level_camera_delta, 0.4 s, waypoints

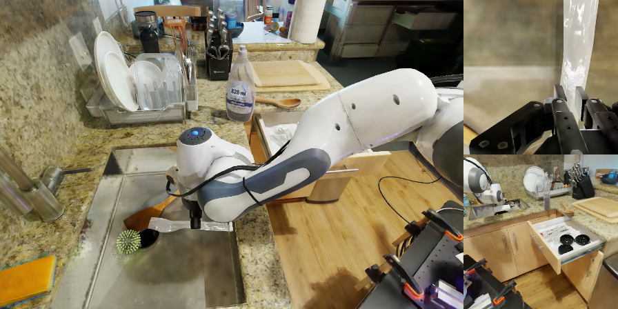R -98 638 365, -8 100 -3, 12 -2 -99, 16. Camera 680, 2 68 73, 100 -2 0

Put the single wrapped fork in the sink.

R496502499502499500515
